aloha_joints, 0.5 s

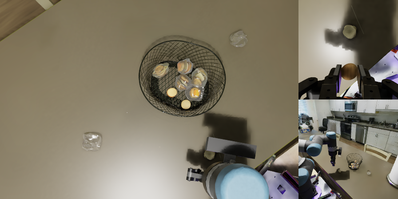R joints -213 -123 136 -103 -90 12, 280 -25 112, 0 0 -100, -71 -71 1, 22. Camera 412 60 1004, 10 -7 -99, -57 -82 0
[-3.722, -2.151, 2.381, -1.798, -1.574, 0.204, 0.26]

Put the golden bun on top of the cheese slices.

[-3.748, -1.932, 2.456, -2.091, -1.575, 0.178, 0.25]
